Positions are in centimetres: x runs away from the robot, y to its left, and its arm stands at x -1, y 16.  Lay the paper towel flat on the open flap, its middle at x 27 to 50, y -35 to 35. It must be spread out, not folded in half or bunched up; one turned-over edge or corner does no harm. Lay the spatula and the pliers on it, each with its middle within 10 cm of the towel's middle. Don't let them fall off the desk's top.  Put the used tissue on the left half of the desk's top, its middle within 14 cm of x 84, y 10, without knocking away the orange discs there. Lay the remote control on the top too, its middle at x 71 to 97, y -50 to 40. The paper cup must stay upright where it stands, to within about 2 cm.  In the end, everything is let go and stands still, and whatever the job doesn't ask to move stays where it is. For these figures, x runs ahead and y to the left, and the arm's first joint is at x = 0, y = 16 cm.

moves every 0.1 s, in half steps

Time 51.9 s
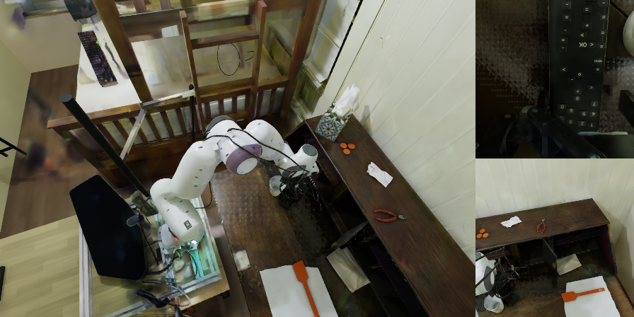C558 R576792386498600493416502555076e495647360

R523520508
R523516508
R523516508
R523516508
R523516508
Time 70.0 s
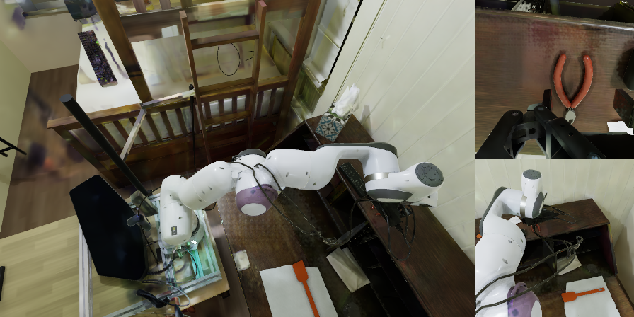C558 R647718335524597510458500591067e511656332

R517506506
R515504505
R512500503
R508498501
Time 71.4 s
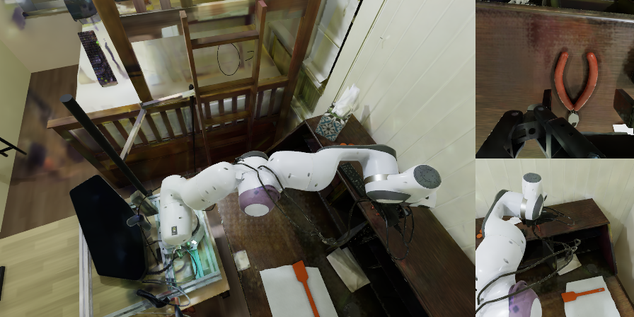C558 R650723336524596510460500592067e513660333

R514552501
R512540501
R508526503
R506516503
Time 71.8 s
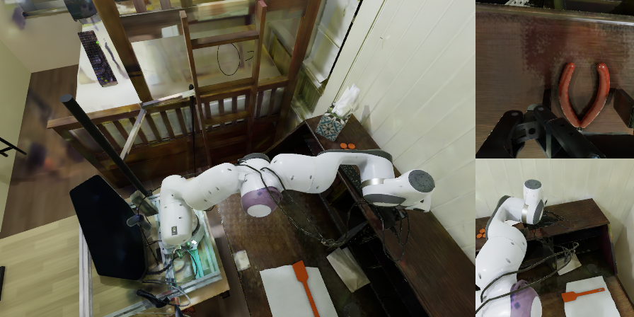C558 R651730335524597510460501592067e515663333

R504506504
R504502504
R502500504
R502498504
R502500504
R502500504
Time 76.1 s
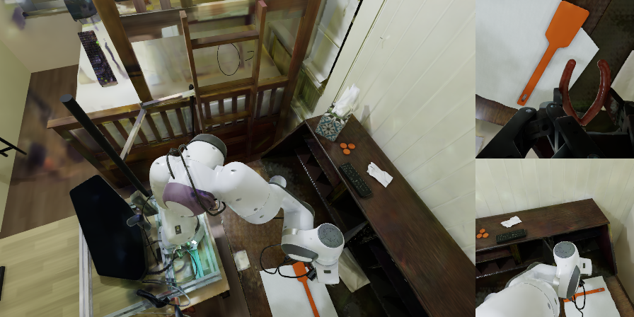C558 R577751276515597482576501565049e475625322

R419614395493568495490
R423614395493562495490
R427616397493558495490
R443610407495550494490
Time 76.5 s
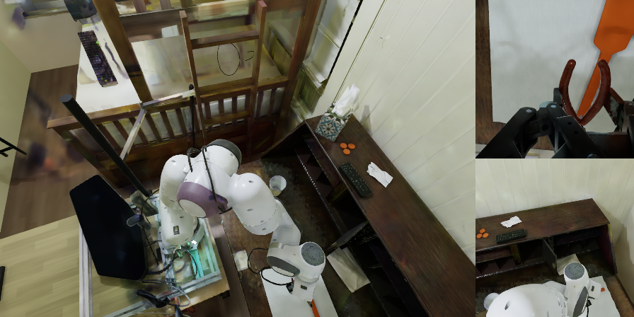C558 R562769262508597477591502541049e484630322

R454604420495542494490
R476592442495528494490
R490580457495516494490
R505566471495508494490
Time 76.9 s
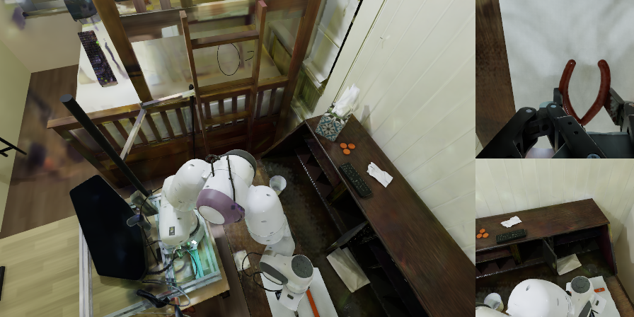C558 R555784255505597476596502528049e494637320

R516554476495504494490
R522540480495502494490
R524530480495502494490
R524522480497502494490
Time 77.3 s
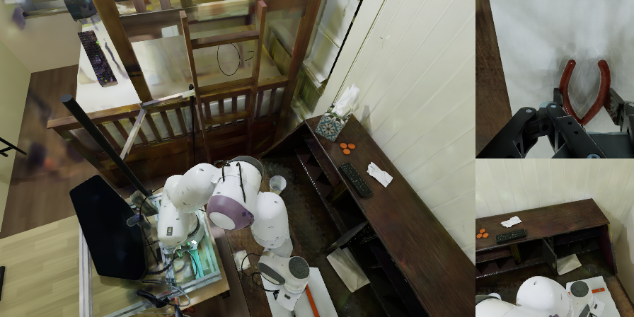C558 R554792254504597475596503527049e499641318

R524518482497502494490
R522508480497500494490
R522500480495500494490
R520496482495500494490
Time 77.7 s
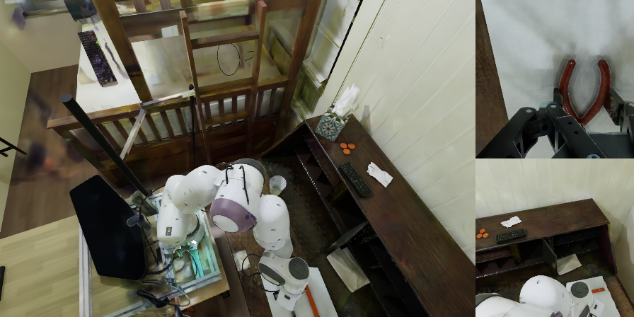C558 R555794254504597475596502526049e501643317

R519496484495500494490
R519496484497500494490
R519496484497500494490
R515496486
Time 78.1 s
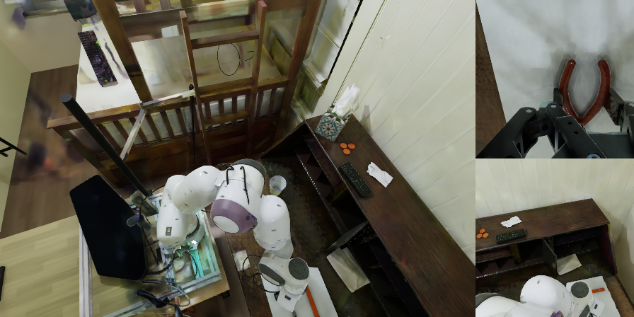C558 R556794253506597475596501526049e501644316

R511496489
R506498495
hold
hold
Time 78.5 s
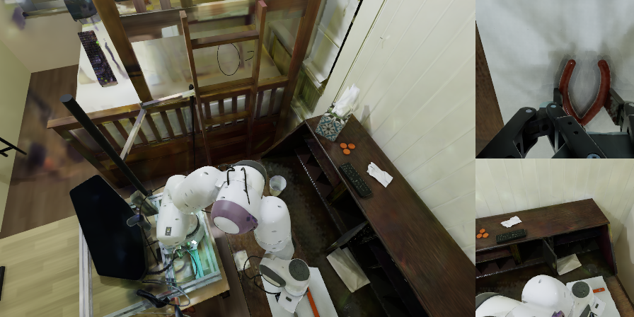C558 R557794252507596474596500526049e501644316

hold
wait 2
R498498500500500500517
R498498500500500500517
R498498500500500500517
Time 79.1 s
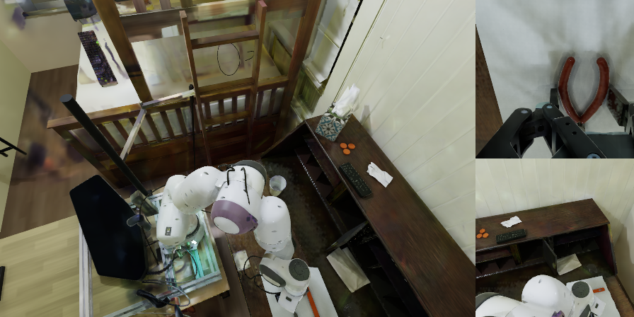C558 R557794252507596474596500526059e501644316

R498496500500500500511
R496464502
R494432505
R484386520
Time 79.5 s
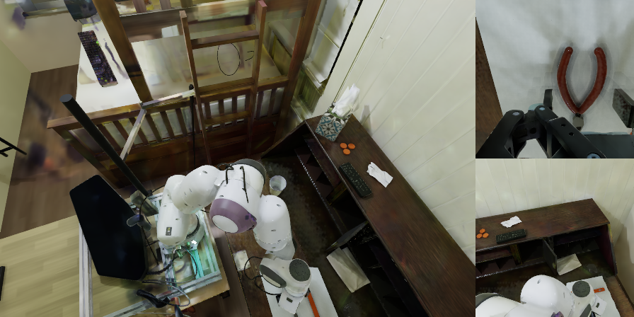C558 R558790250508596472597499526066e499642317

R470352541
R460358558504500504500
R454378567508502503500
R456428559508504503500
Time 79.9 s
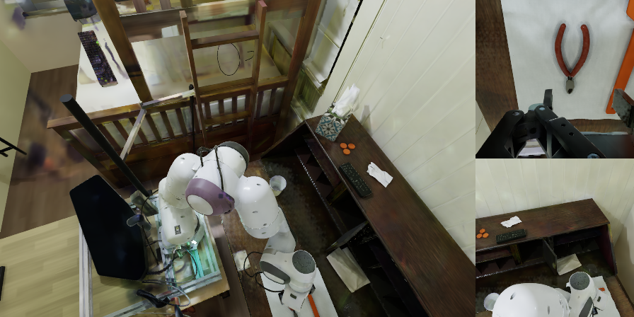C558 R557770253509595471596499528066e486631324

R460466542508504503500
R467490527506504503500
R474500519505504506500
R479502514503504506500
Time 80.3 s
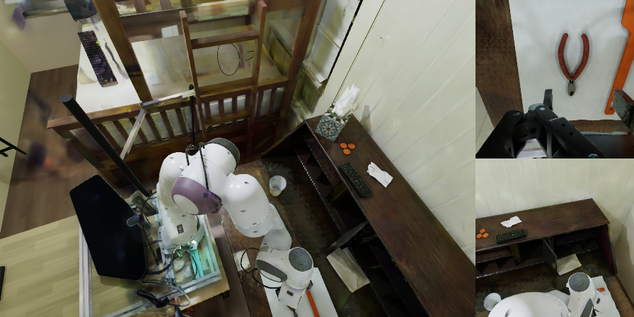C558 R554767256509596473596499528066e480628323

R483500514503504506500
R489498511
R493496509
R496496504
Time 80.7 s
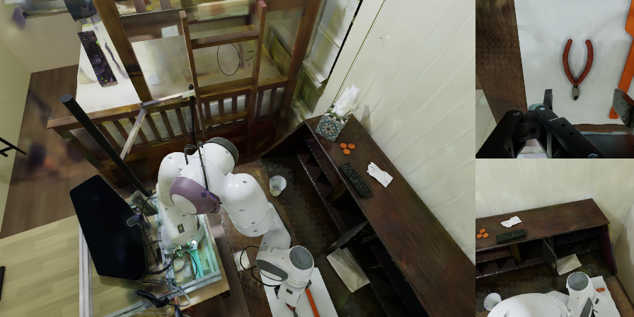C558 R553767258507596474596500527066e479627323

hold
hold
hold
hold
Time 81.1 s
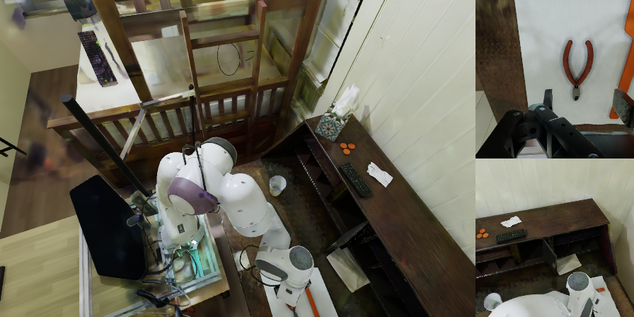C558 R553767258507596474597500526066e478627323

hold
hold
hold
hold
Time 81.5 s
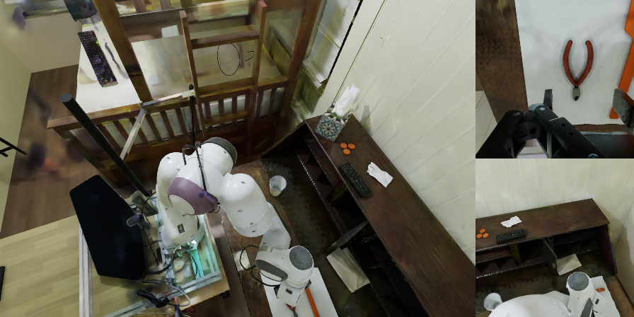C558 R552767258507596474597500526066e478627323

hold
hold
hold
hold
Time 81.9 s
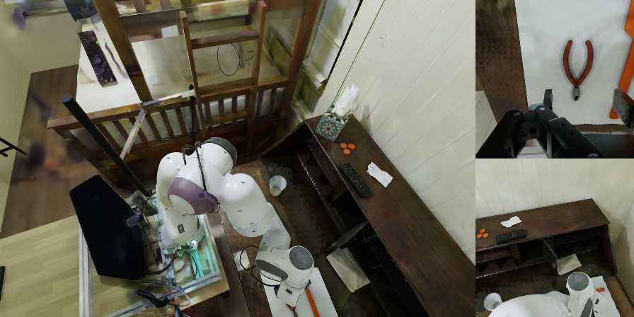C558 R552767258507596474597500526066e478627323

hold
hold
hold
hold
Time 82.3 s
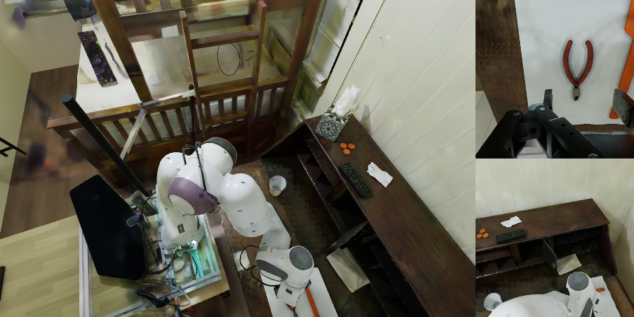C558 R552767258507596474597500526066e478627323

done
